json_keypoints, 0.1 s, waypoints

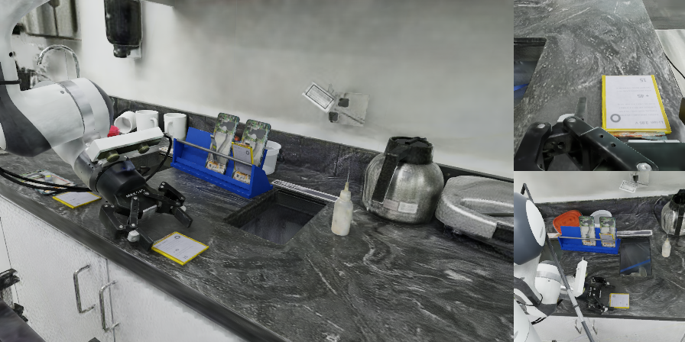R 354 -96 18, 2 -91 -42, -100 -2 -1, 88. Camera 13 -468 324, 80 49 -34, 55 -83 7
{"arm": {"points": [351.5, 12.9, 68.5, 408.1, -94.9, 18.7, 300.4, -97.1, 17.6]}}

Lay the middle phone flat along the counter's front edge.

{"arm": {"points": [347.8, 34.2, 123.4, 403.5, -73.8, 72.9, 295.7, -75.7, 73.1]}}
